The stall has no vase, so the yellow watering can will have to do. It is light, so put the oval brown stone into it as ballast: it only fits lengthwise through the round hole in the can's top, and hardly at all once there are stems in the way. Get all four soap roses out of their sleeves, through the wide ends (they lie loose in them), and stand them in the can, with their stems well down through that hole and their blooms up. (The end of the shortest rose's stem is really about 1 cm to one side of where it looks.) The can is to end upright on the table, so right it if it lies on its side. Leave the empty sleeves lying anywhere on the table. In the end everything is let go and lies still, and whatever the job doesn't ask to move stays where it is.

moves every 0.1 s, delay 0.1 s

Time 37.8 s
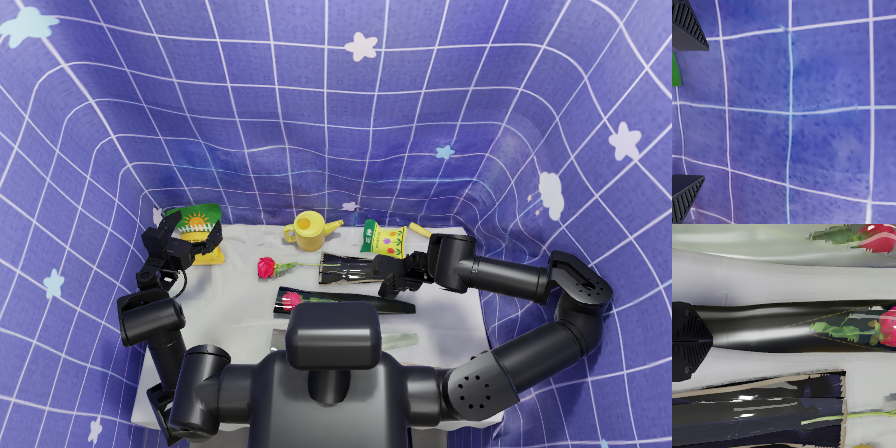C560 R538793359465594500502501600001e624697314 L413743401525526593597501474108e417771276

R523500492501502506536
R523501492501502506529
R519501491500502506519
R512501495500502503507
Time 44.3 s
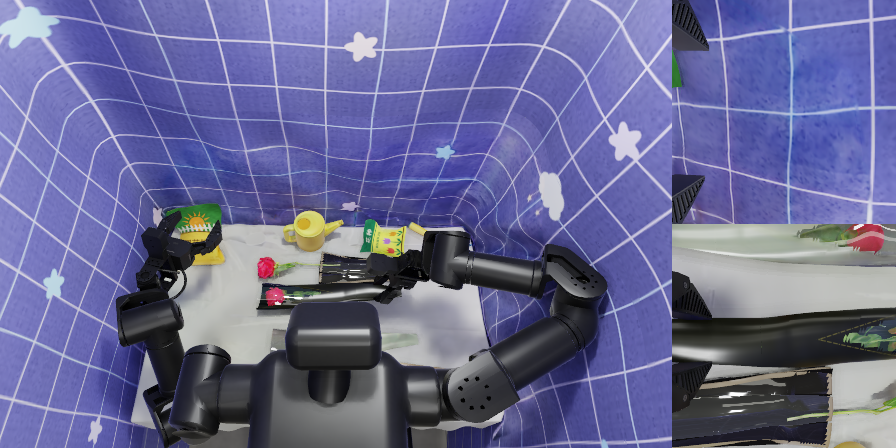C560 R534792360466594499501501600041e620694320 L413743401524526593597501474108e415770275

R478469520502495492490
R486480514502496495490e481493521 Le492497496
R488478512502496494490e481492519 Le492497495
R488474509500496491490
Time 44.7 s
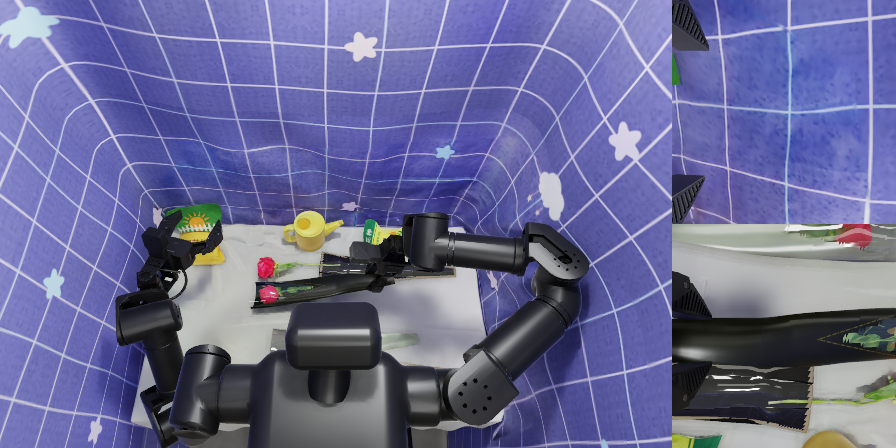C560 R528783366476597499496500600041e611689330 L413743401525526593597501474108e414769274

R482466514502495491490
R490477511502497494490
R490476510502497494490
R490471511501496491490
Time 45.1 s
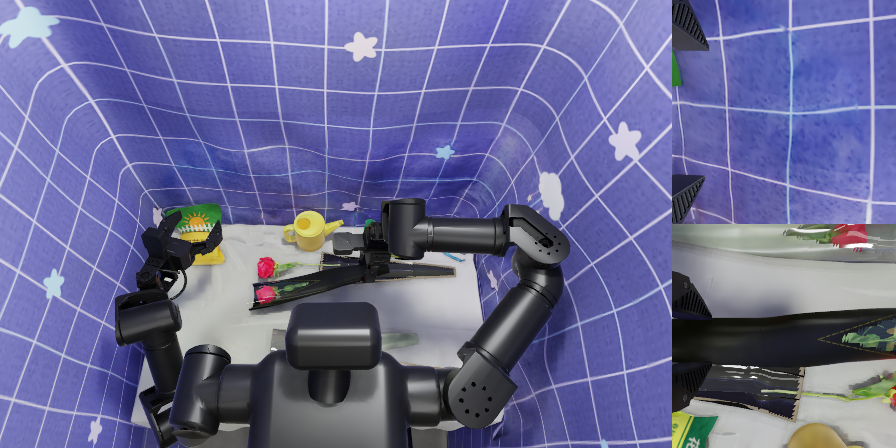C560 R524773369487599499491500600041e600682338 L413743401525526593597501474108e413769274

R484465514502495490490
R491477511503497494490 Le493497496
R492477510503497494490 Le493497496
R491471510501497491490
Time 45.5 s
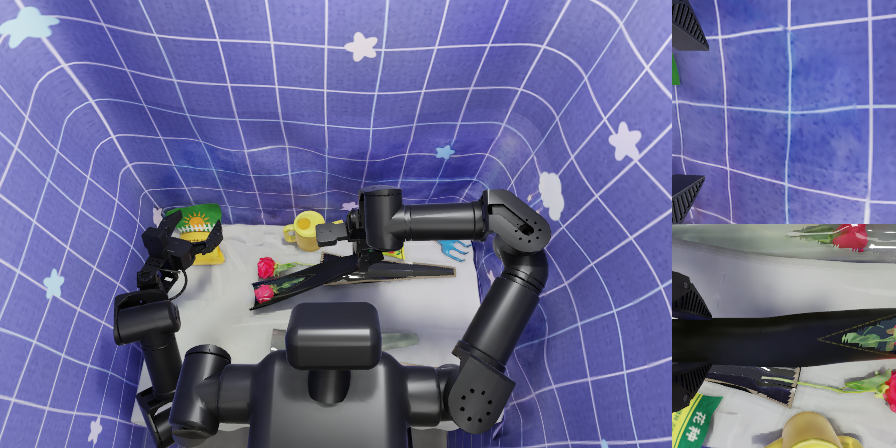C560 R519763373498600500485500599041e588672342 L413743401525526593597501474108e412769273

R487465514502495490490
R493478510502497494490
R503477508502498495490 L507503495498503502500
R511471506501498494490e493470486 L511506490496506504500
